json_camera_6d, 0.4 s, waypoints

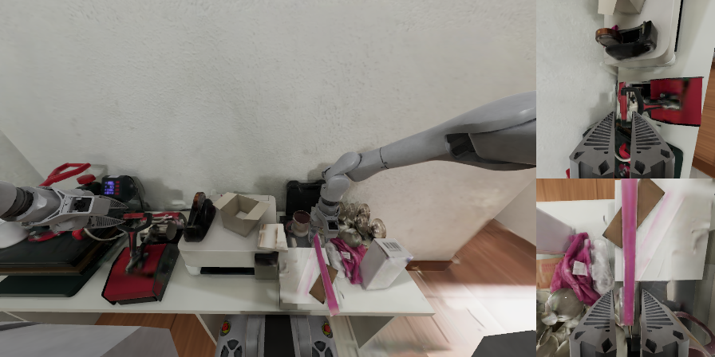R 224 275 727, 1 81 59, -100 -1 4, 60. L -493 120 541, -4 30 95, 5 95 -30, 36. Base. Camera 703, -1 -84 -54
{"right": {"position": [0.224, 0.275, 0.727], "rotation": [-0.035, 0.589, -0.808, -0.999, -0.011, 0.035], "gripper": 0.060}, "left": {"position": [-0.493, 0.120, 0.541], "rotation": [0.998, -0.036, 0.051, 0.049, 0.953, -0.299], "gripper": 0.036}, "base": [0.000, 0.000, 0.000]}

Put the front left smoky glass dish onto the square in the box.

{"right": {"position": [0.224, 0.280, 0.731], "rotation": [-0.035, 0.588, -0.808, -0.999, -0.011, 0.036], "gripper": 0.062}, "left": {"position": [-0.493, 0.120, 0.541], "rotation": [0.998, -0.034, 0.051, 0.048, 0.953, -0.299], "gripper": 0.037}, "base": [0.000, 0.000, 0.000]}
